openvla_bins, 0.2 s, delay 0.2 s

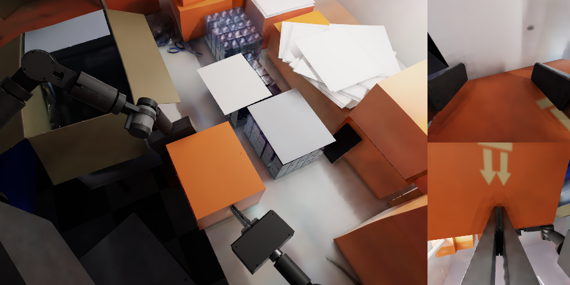R 62 201 812, -62 -59 51, -77 56 -29, 0. L -102 31 1026, 29 45 84, 91 -41 -9, 85. Camera 958, 0 -46 -89

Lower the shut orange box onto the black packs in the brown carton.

128 128 126 128 128 128 0 127 125 127 128 125 126 255
